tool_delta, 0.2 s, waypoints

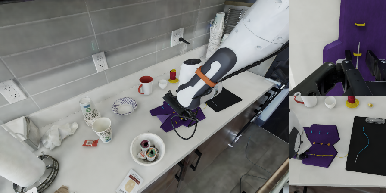R 175 612 514, 1 100 0, -47 0 88, 28. Camera 631, -4 65 76, 100 6 0

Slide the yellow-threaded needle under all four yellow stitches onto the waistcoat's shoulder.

R509500499500500500499
